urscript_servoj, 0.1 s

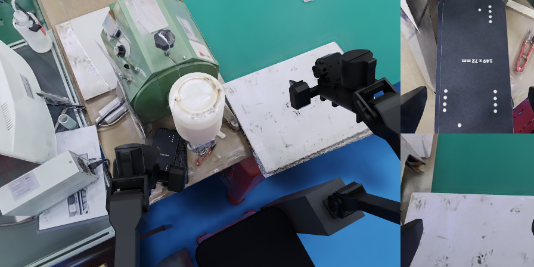R joints 0 71 73 -44 1 1, 355 -314 269, 75 -1 -66, -2 -100 0, 85. L joints -20 86 73 -46 12 13, 337 148 170, 40 -36 -84, -61 -79 5, 79. Camera 142 110 955, 27 -13 -95, -44 -90 0
servoj([-0.0054, 1.2362, 1.2762, -0.7642, 0.0128, 0.0150]) # right
rq_move(1) # right
servoj([-0.3523, 1.4962, 1.2699, -0.8107, 0.2028, 0.2322]) # left
rq_move(20) # left

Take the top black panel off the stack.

servoj([-0.3554, 1.4988, 1.1918, -0.7256, 0.2057, 0.2248]) # left
rq_move(19) # left
